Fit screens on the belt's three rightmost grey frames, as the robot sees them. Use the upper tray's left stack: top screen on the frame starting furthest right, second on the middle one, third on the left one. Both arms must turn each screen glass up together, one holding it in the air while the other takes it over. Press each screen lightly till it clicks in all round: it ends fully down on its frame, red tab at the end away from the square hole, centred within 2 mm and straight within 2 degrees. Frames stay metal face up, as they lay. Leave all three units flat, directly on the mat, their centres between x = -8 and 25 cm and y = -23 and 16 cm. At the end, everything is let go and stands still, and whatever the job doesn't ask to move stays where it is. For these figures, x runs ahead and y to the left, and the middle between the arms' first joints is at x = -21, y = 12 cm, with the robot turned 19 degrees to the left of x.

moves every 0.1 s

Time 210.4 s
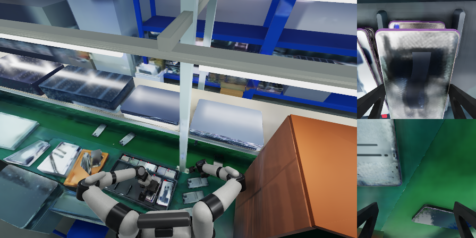C548 R551805383528596504485500599089e569699325 L449793346501600499406501535075e397686312

R475491487501495506500 L502495502494495492490
R468487485502493508500 L501494506494493490490
R472488483501493507500 L499495506494492491490
R474488483501494506500 L500495504493492490490
R471488485501494507500 L501495505493492490490
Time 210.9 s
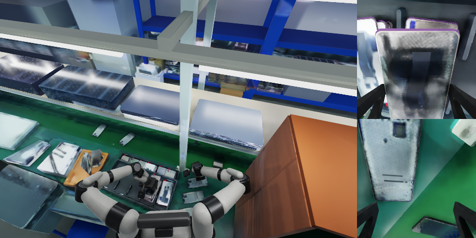C548 R535799375515599509474495596089e572694321 L450790347518598489405520524075e395687311

R470488486501493507500 L501495505493492490490
R471488486501493507500 L501494504493492490490
R470488486500494507500 L501494504493492491490
R469487487500494508500 L501494505493492490490e494510498
R468486488501493509500 L502494506493492489490e494512498
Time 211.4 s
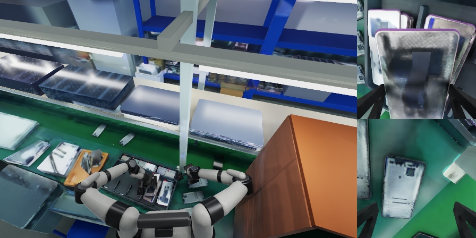C548 R520793368501599510464491593089e573691319 L452786349537591482408539509075e394689310

R472487491501494509500 L500497503493492490490
R472487492499494511500 L499496503492491490490
R469485494499494514500 L502491506491490487490
R478489497500496510500 L501494507494493491490
R479490495499496510500 L500496504494493491490
